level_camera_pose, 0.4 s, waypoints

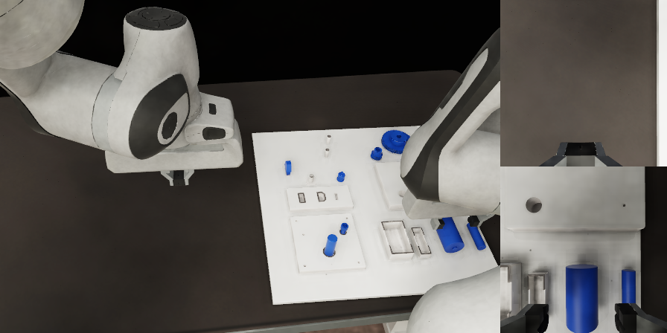R 355 645 469, 1 100 0, 100 -1 9, 50. L -100 579 498, 0 100 0, 100 0 8, 0. Camera 708, 2 74 67, 100 -2 0
R589661367501600500600499509050 L475645375500600500600500508000

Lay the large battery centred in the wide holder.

R589668367500600500600500509050
